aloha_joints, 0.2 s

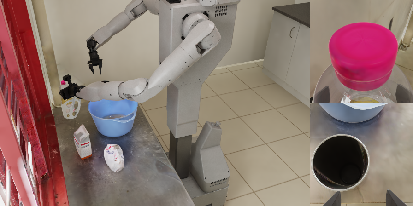R joints -31 -78 60 87 -30 13 62, 463 -430 230, 2 66 -75, 100 -1 1, 44. L joints 55 7 -85 -55 58 1 9, 705 -263 236, 46 -82 -35, -87 -49 0, 64. Torso joints -148. Base. Head 0 61. Camera 753 1529 1307, -28 -77 -56, -94 34 0
[0.968, 0.126, -1.488, -0.955, 1.005, 0.018, 0.153, 0.71, -0.546, -1.363, 1.054, 1.516, -0.532, 0.225, 1.079, 0.49, -0.148, 0.000, 0.000, 0.000, 0.000, 1.057]

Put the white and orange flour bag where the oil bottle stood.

[0.956, 0.083, -1.495, -0.885, 0.999, -0.008, 0.168, 0.25, -0.542, -1.360, 1.061, 1.516, -0.532, 0.224, 1.080, 0.50, -0.148, 0.000, 0.000, 0.000, 0.000, 1.058]
